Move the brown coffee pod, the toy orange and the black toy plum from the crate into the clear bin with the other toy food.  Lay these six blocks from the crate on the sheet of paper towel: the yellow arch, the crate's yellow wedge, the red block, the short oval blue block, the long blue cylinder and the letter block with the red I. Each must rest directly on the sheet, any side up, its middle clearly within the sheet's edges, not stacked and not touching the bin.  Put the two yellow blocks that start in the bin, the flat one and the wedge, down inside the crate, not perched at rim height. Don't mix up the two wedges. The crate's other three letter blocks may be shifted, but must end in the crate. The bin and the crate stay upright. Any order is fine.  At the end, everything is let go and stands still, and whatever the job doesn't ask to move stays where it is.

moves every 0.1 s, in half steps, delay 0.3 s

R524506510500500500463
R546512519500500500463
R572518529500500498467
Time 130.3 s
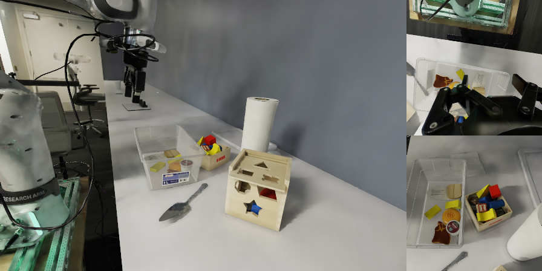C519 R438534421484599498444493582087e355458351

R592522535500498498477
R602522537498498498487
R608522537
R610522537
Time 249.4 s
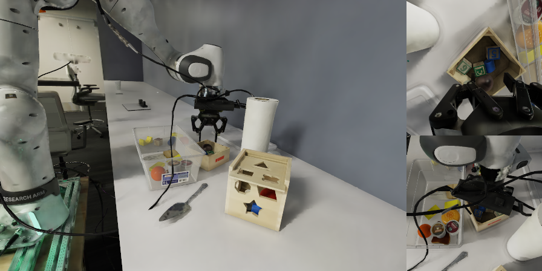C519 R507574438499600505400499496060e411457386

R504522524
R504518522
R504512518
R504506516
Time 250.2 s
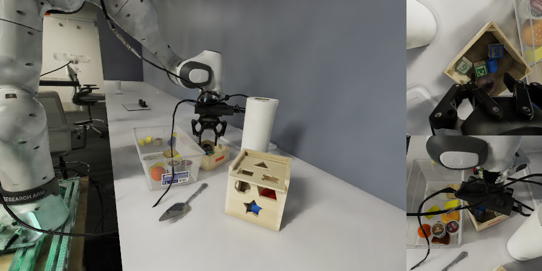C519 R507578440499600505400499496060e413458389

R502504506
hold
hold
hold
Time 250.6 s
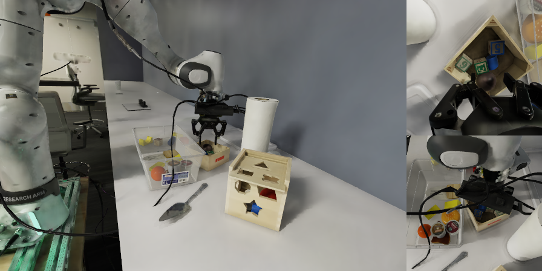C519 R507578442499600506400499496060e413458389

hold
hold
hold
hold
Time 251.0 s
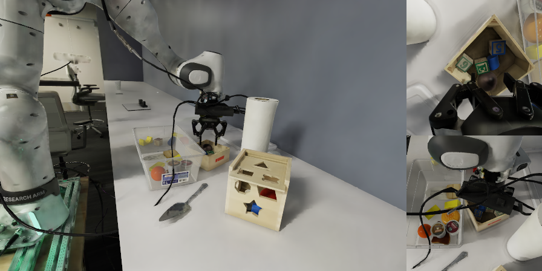C519 R507579442499600507400500496060e413458390

R500504502498500500500
R502508506
R506512508
R506516508
R506520508
R504518508
R502518508
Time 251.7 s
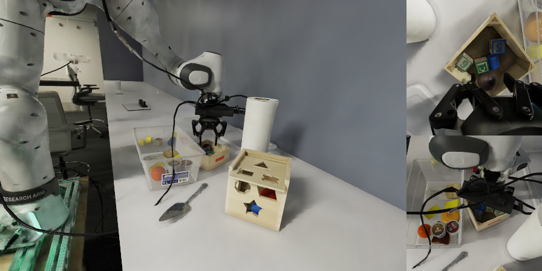C519 R507579443499600506400499496060e414459390

R502518510
R500514510
R500516510
R500518510
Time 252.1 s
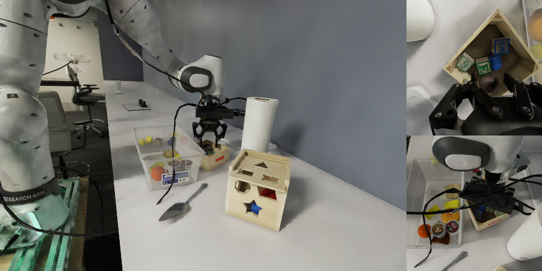C519 R508582443499600506400500496060e415460392

R500516510
R500516510
R500518512
R500516512
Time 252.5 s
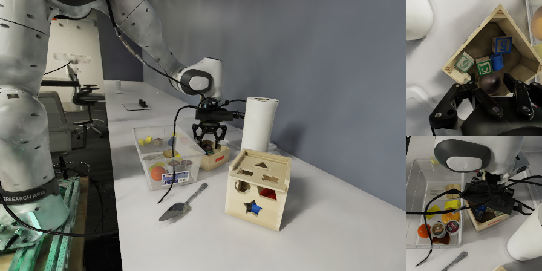C519 R508584444499600506400500496060e416461393

R500516512
R500518512
R500516512
R498512510
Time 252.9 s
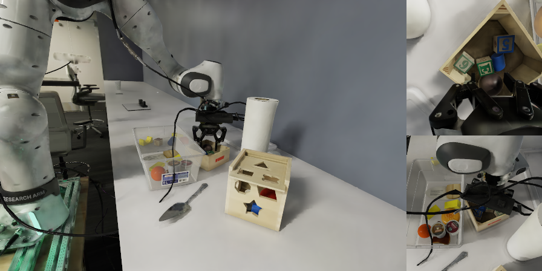C519 R508586445499600505400500496060e417461394

R496510508
R494506504
R492502502
R492502502
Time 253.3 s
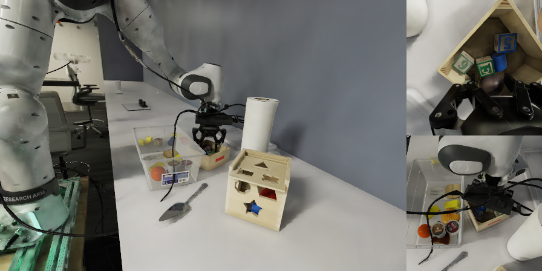C519 R508588446499600505400500496060e417462395

R492502502
R492502502
R492502502
R494502502
R494500500
R496500498
R498498496
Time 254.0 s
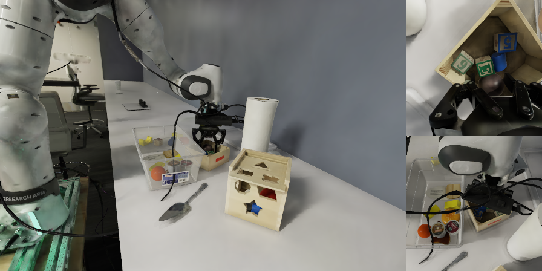C519 R507589446499600505400500496060e418462396

R498498496
R498496496
R498496498
R498496500
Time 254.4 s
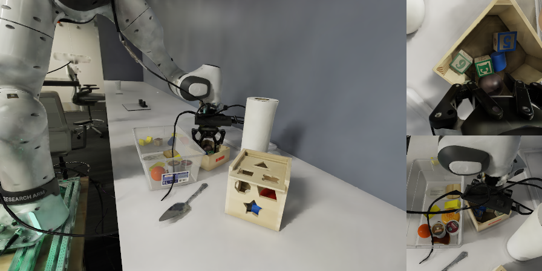C519 R507589446499600506400500495060e418462395

R498496500
R498496500
hold
hold
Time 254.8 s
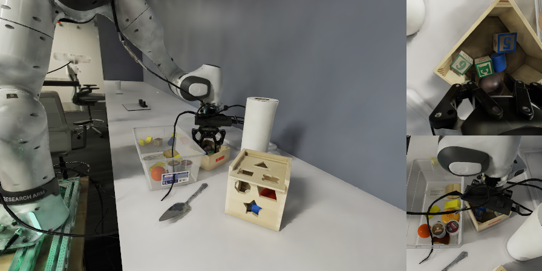C519 R507589446499600506400500496060e418462395

hold
hold
hold
R500502500498498500460
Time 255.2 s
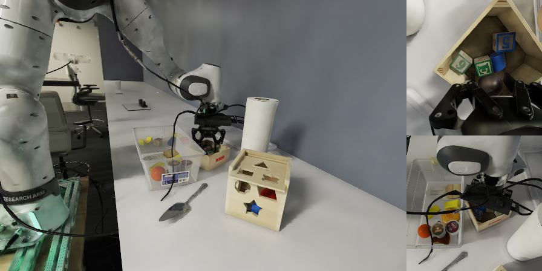C519 R507589446499600506400500496060e417462395

R500502500498498500460
R500502500498498500460
R500502498498500500460
R500504498498500500460
R500504498498500500460
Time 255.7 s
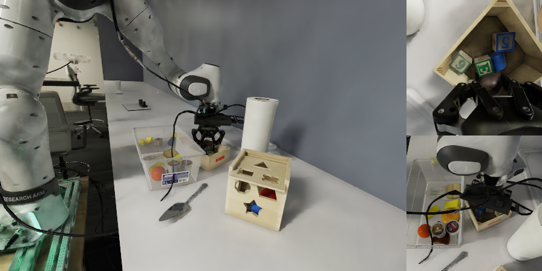C519 R507589446500600506400500496044e417462395

R500504498498500500460
hold
hold
hold
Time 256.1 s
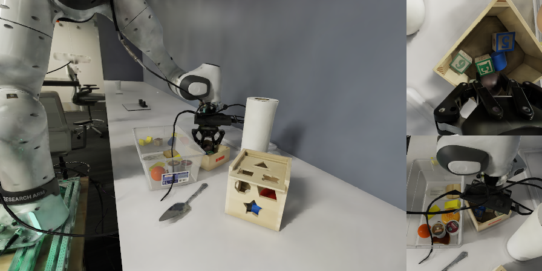C519 R507589446500600506400500496042e417462395

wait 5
R496484494
R490466490
R484428484
R478392480
R470352478
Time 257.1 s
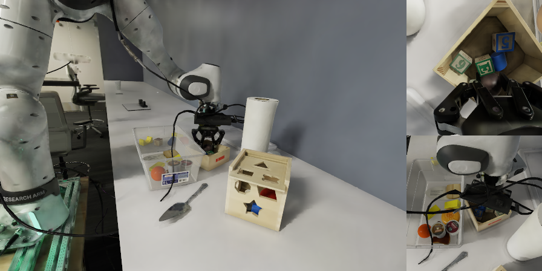C519 R507589446500600505400500496042e417461394

R462328476502502500490
R466366482
R450372479498512506490
R434378475494520512490
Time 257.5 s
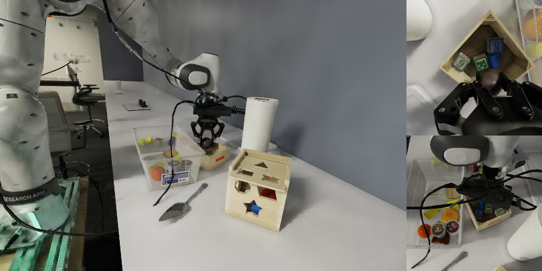C519 R505577443499600503400499496042e413458390

R418400475492524514490
R410416479492524512490
R406436481494522510490
R424458487496516508490
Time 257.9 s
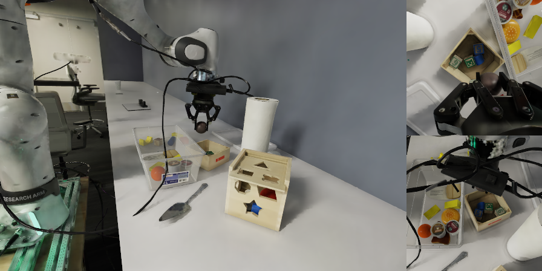C519 R498560439496600501400496503042e404454381

R422484487496514508490
R416504487496516508490
R406518489494518510490
R422514491496514506490
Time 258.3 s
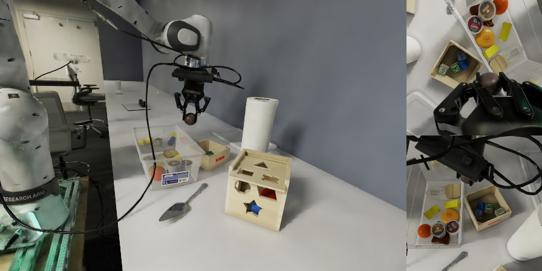C519 R487552437490599497402490515042e398452375

R424520493496514506490
R426528495496516508490
R422538495496518508490
R436530499498514506490
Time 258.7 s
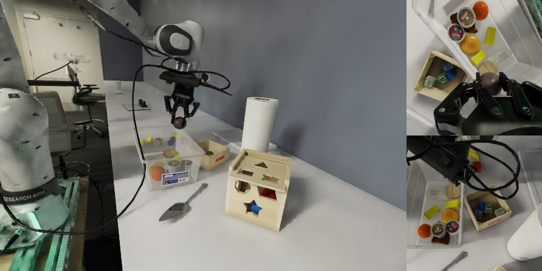C519 R476557435485599493404487524042e395451372

R438536505500516506490
R440544509502518506490
R436554513502520508490
R448544513504516506490
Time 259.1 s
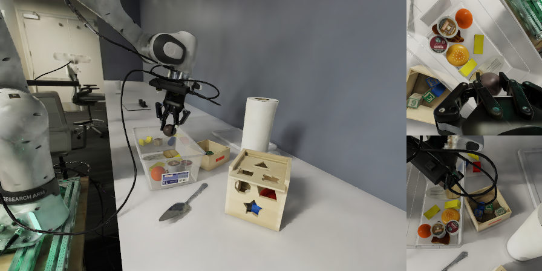C519 R466564432479597488407484532042e394451372

R456548517504512504490
R466548520506508500490
R470548522508506500490
R474544520508504500490
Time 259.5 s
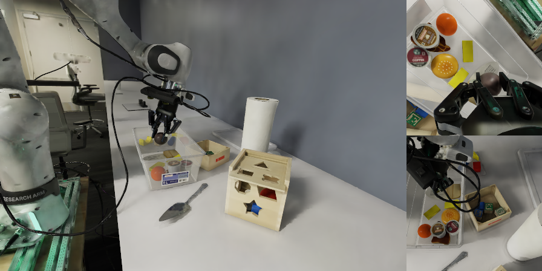C519 R458572431474596487410481540042e394451372

R478536520508504500490
R486528520508504498490
R492522522508504498490
R496518522508504498490
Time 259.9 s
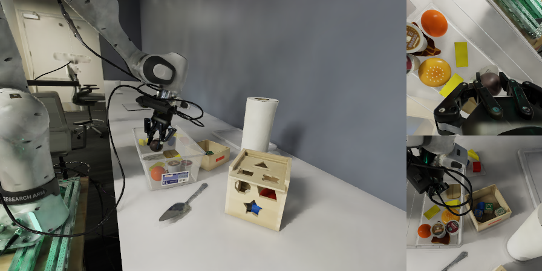C519 R453580431473595486411481542042e395451374

R498516522508502498490
R500516522508502500490
R500516522508502500490
R500512524508502500490
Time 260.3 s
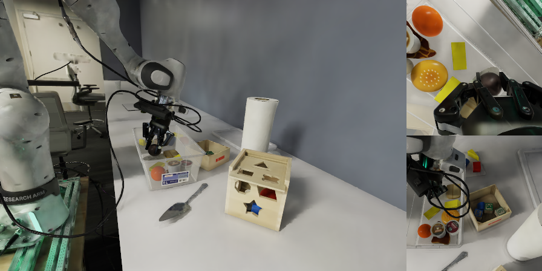C519 R452584430474596487411481542042e396451375

R500506522508502500490
R502502522508502498490
R502500522508500498490
R502500522508500498490
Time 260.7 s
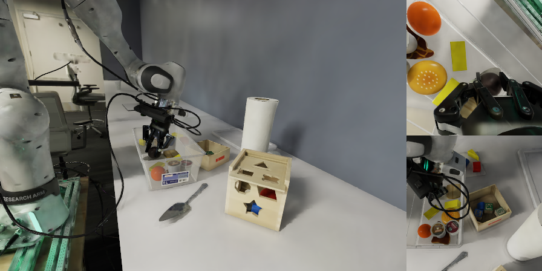C519 R451587430473595487412481543042e397452377

R502500522508500498490
R500500518508500500490
R498500512
R498502506
hold
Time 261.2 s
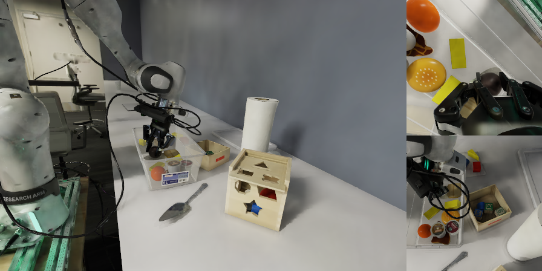C519 R452587432474596488412481543042e397452377

hold
hold
hold
R500500498498500500521
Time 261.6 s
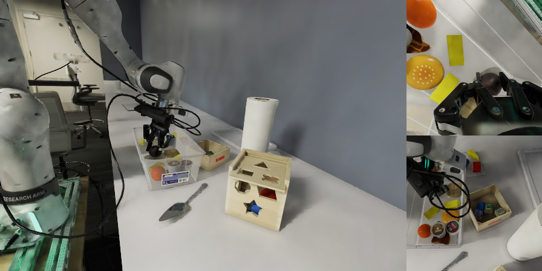C519 R451587434474596490412480542042e397452377

R500500498498500500521
R500500498498500500521
R502498498500500500514
R500470498500500500505
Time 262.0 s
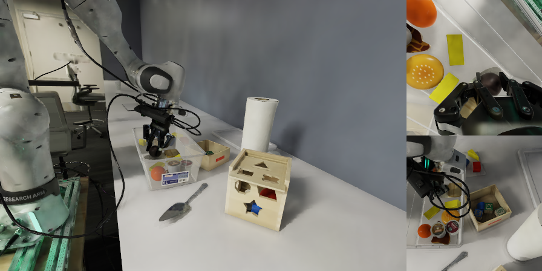C519 R451587434474596490411480542045e397452377

R498440496
R508402498500514496500
R514370500498526492500
R540360504496540488460
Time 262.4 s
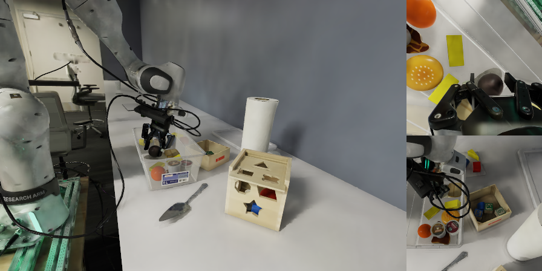C519 R451587433473596490412480542063e397452376

R560362505494550484460
R576388503492550484460
R584416503490548486460
R580440501490542490461
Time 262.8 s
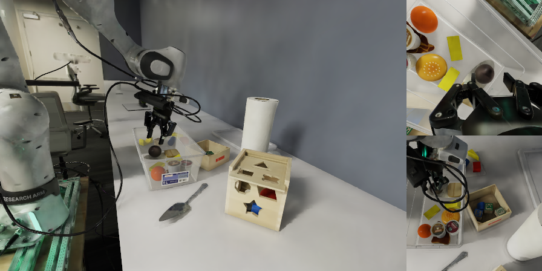C519 R454573436476597495416482552054e392451371

R584458503488540490471
R590470507488542492481
R588478507488538492491
R596488511488540492500
